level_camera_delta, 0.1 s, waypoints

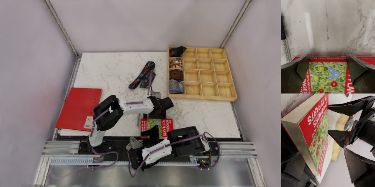R 60 898 250, 0 41 91, 0 -91 41, 84. L 59 930 360, 1 93 37, 100 0 -2, 84. Camera 955, -2 87 49, 100 3 0

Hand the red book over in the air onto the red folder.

R501501499499500499500 L497499502499500501501
